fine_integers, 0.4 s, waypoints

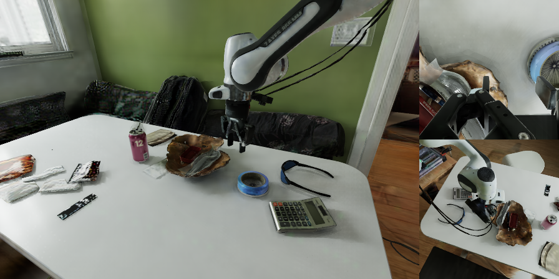R 690 73 106, -1 1 -100, -99 11 1, 60. Camera 247 561 453, 69 -58 -44, -65 -76 -2
69006,7251,10571,20919,-23378,-187,6007

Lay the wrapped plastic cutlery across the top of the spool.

75354,13926,9897,25075,-18802,12,5969
